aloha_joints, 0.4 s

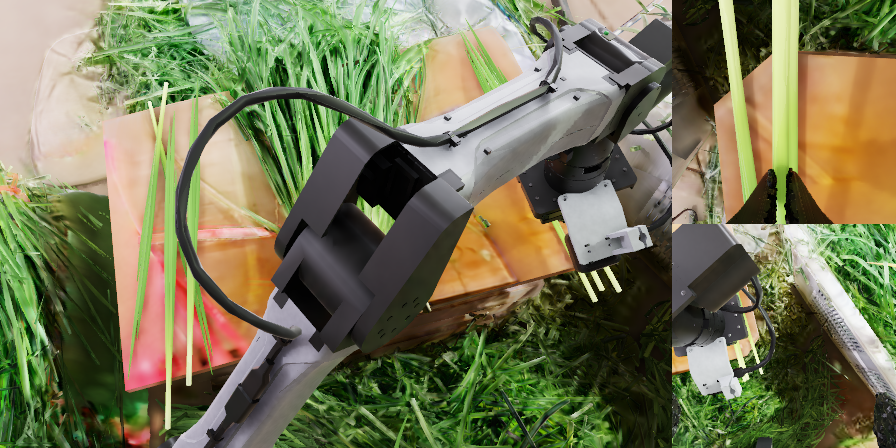R joints -12 76 99 -85 -6 -13, 270 -248 309, 46 2 -89, 3 -100 0, 94. L joints -47 138 120 -66 4 115, 326 -154 37, 1 -11 -99, -30 95 -11, 7. Camera -7 16 688, 43 12 -89, 5 -99 -10
[-0.825, 2.404, 2.090, -1.160, 0.065, 2.000, 0.07, -0.218, 1.333, 1.720, -1.489, -0.106, -0.221, 1.00]

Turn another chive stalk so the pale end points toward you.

[-0.820, 2.421, 2.091, -1.156, 0.089, 1.995, 0.05, -0.218, 1.333, 1.720, -1.489, -0.106, -0.221, 1.00]
